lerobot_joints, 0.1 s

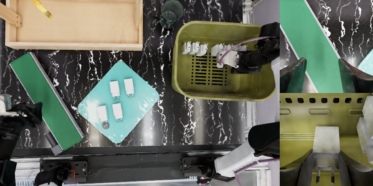R joints -15 132 113 -71 5 -101, 427 -470 72, -1 -9 -100, 100 -7 -1, 36. L joints 15 55 40 -21 12 9, 291 354 169, 81 0 -59, 0 -100 0, 51. Camera 313 0 741, 1 -4 -100, -2 -100 4
{"right_j1.pos": -14.7, "right_j2.pos": 131.7, "right_j3.pos": 113.1, "right_j4.pos": -71.5, "right_j5.pos": 5.5, "right_j6.pos": -101.1, "right_grip.pos": 41, "left_j1.pos": 15.2, "left_j2.pos": 55.4, "left_j3.pos": 39.5, "left_j4.pos": -21.4, "left_j5.pos": 12.0, "left_j6.pos": 8.7, "left_grip.pos": 58}

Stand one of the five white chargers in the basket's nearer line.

{"right_j1.pos": -14.7, "right_j2.pos": 131.7, "right_j3.pos": 113.1, "right_j4.pos": -71.5, "right_j5.pos": 5.5, "right_j6.pos": -101.0, "right_grip.pos": 31, "left_j1.pos": 15.2, "left_j2.pos": 55.4, "left_j3.pos": 39.5, "left_j4.pos": -21.4, "left_j5.pos": 12.0, "left_j6.pos": 8.7, "left_grip.pos": 58}
